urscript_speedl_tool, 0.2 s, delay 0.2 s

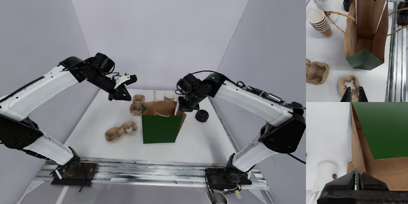R 175 444 427, -15 92 36, -99 -14 -6, 4. L -109 359 419, 68 72 13, 20 0 -98, 10. Camera 696, 2 67 74, 100 -3 0

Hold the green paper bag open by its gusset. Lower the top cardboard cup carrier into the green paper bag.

speedl(in_tool([0.000, 0.000, 0.000, 0.00, 0.00, 0.00]), a=5) # right
rq_move(248) # right
speedl(in_tool([-0.120, -0.025, 0.021, 0.15, -0.33, -0.22]), a=5) # left
rq_move(230) # left
